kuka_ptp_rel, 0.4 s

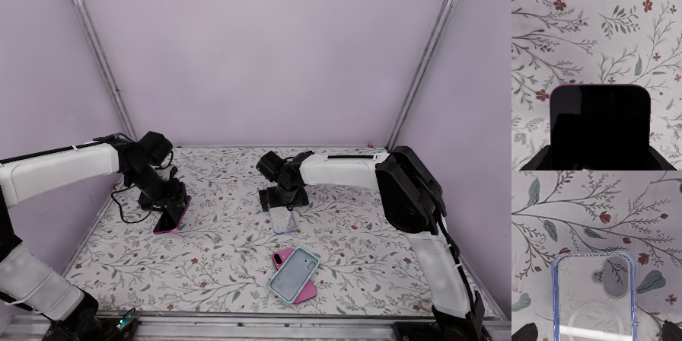R joints 47 128 100 -44 15 35, 372 -60 41, 41 4 -91, 16 -99 3, 94. L joints -22 88 67 -54 7 -25, 291 256 121, 20 -21 -96, 0 -98 22, 72. Camera -175 4 651, 76 2 -65, 2 -100 -2

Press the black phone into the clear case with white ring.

R: PTP_REL {A1 0.00, A2 0.93, A3 -1.01, A4 1.73, A5 0.07, A6 0.04}
R: GRIP(94.8)
L: GRIP(30.0)
